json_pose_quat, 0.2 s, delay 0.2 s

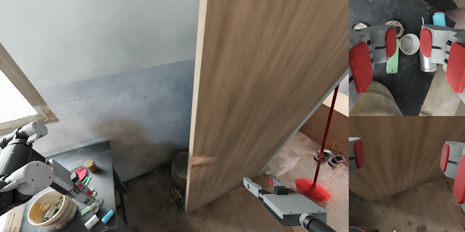R 382 -408 158, 74 0 -67, 1 -100 1, 106. L 329 414 76, -15 -38 -91, -70 -61 37, 37. Base. Camera 78 2 892, 72 0 -70, 0 -100 0
{"right": {"position": [0.382, -0.408, 0.158], "rotation": [0.003, 0.915, 0.007, 0.404], "gripper": 0.106}, "left": {"position": [0.329, 0.414, 0.076], "rotation": [0.208, 0.898, -0.387, 0.009], "gripper": 0.037}, "base": [0.000, 0.000, 0.000]}

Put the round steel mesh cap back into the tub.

{"right": {"position": [0.382, -0.407, 0.158]}, "left": {"position": [0.306, 0.421, 0.074], "rotation": [0.047, 0.944, -0.326, 0.000], "gripper": 0.055}}
